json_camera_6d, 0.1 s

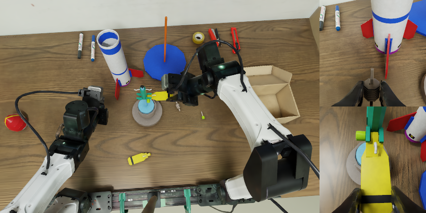R 33 -40 706, -71 21 67, -5 -97 25, 29. L -213 -24 745, 10 -60 79, 98 18 2, 14. Camera 835, 0 -34 -94
{"right": {"position": [0.033, -0.040, 0.706], "rotation": [-0.704, -0.137, -0.697, -0.055, -0.968, 0.246], "gripper": 0.029}, "left": {"position": [-0.213, -0.024, 0.745], "rotation": [0.152, -0.777, -0.611, 0.984, 0.179, 0.017], "gripper": 0.014}}

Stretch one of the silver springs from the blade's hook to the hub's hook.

{"right": {"position": [0.033, -0.040, 0.706], "rotation": [-0.703, -0.137, -0.697, -0.054, -0.968, 0.246], "gripper": 0.018}, "left": {"position": [-0.232, -0.021, 0.712], "rotation": [0.083, -0.647, -0.758, 0.995, 0.092, 0.031], "gripper": 0.000}}
